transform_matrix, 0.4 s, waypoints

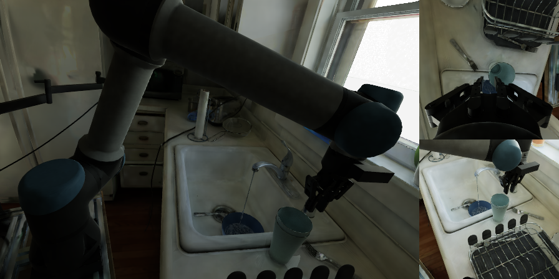R 561 -273 191, -10 3 -99, -96 25 11, 28. Camera 82 -461 525, 50 76 -42, 86 -49 14
matrix: -0.249 -0.963 -0.103 0.561 -0.969 0.247 0.030 -0.273 -0.003 0.107 -0.994 0.191; gripper: 0.028

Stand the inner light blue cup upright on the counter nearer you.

matrix: -0.249 -0.963 -0.103 0.558 -0.968 0.247 0.029 -0.269 -0.002 0.107 -0.994 0.152
